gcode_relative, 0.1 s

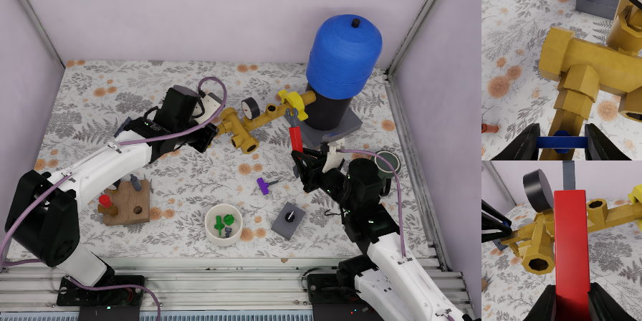R 270 -170 226, 80 56 -23, 49 -82 -29, 18. L 367 44 189, 56 -47 -69, -65 -76 -1, 31. Camera -161 4 956, 49 -4 -87, -1 -100 4

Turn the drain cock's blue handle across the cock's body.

T1 G91 G1 X0.0 Y0.0 Z0.0 A0.0 B0.0 C0.0 S0.0
T2 G91 G1 X0.0 Y0.7 Z0.3 A-0.2 B-0.1 C-3.9 S0.0
